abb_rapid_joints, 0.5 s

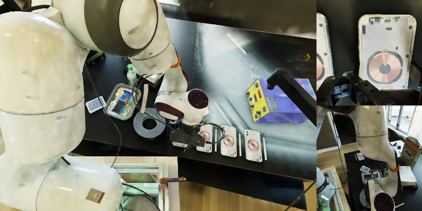R joints -12 37 -28 -141 73 163 -97, 242 -332 9, 0 -1 -100, 17 98 -1, 76. Camera -10 -188 809, 44 -3 -90, 0 -100 4
MoveAbsJ [-12.5,37.3,-28.0,-140.8,73.4,163.1,-97.1], vmax, fine, tool0;
g_MoveTo 75.8;

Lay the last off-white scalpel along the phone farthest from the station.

MoveAbsJ [-9.6,34.0,-31.6,-143.1,68.8,162.0,-93.3], vmax, fine, tool0;
g_MoveTo 88.0;
